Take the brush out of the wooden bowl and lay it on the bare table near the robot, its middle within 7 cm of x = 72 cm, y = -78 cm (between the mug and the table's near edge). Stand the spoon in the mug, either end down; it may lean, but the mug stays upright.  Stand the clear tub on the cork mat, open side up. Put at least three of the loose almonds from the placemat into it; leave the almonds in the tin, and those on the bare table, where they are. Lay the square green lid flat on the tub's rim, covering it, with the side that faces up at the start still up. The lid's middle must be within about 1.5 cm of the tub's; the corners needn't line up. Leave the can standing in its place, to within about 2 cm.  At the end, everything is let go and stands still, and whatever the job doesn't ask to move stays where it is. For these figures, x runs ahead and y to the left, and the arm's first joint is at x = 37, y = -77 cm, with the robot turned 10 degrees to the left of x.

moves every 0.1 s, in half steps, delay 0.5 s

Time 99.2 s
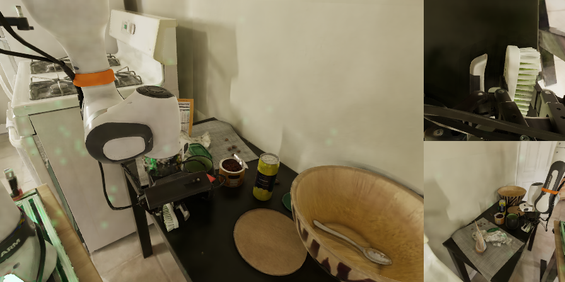C532 R476625351500600500411500455036e432461326

R495502498
R495502498
R497502499
hold
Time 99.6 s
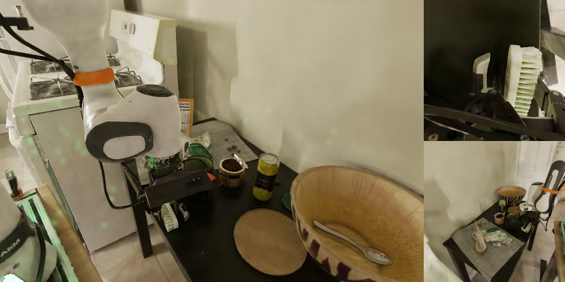C532 R477624351501600501411501455043e432461325

R500474500
R500448500
R519412499500514500500
R535386501501528497500
R553388498501542497500
R568400496501550497500
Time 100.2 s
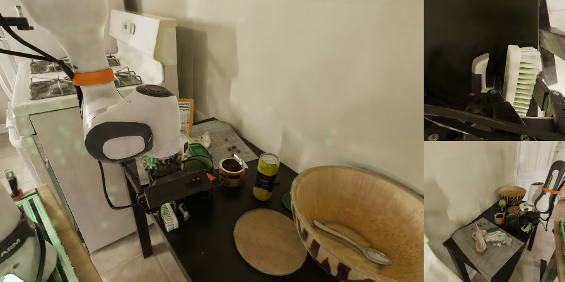C532 R476624351500600500411500455043e430460324

R575420489499556498500
R581434486497558499500
R583444486497560499500
R585446487497560499500
